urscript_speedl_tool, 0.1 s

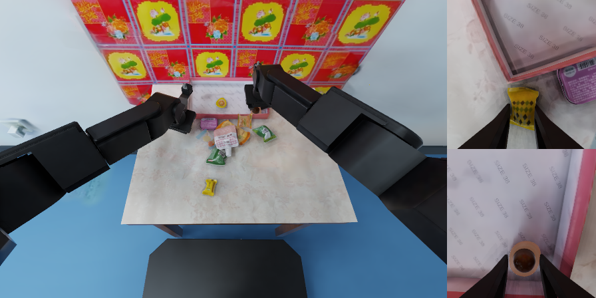R 125 534 475, -2 98 22, 100 0 9, 36. L -120 543 395, 11 94 33, 94 1 -34, 26. Base. Camera 557, 1 87 49, 100 -2 0

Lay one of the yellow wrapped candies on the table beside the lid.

speedl(in_tool([-0.019, -0.006, -0.014, 0.00, -0.12, 0.07]), a=5) # right
rq_move(162) # right
speedl(in_tool([0.003, -0.011, -0.051, 0.01, -0.04, -0.01]), a=5) # left
rq_move(204) # left
set_base([0.000, 0.000, 0.00])
